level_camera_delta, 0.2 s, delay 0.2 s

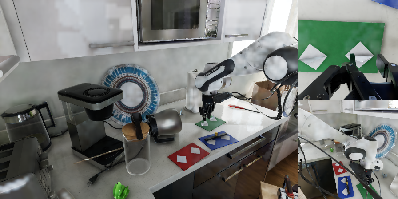R 344 518 925, 1 100 -1, -80 0 -60, 40. Camera 576, -1 38 92, 100 3 0

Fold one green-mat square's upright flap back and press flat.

R501502501500500500460
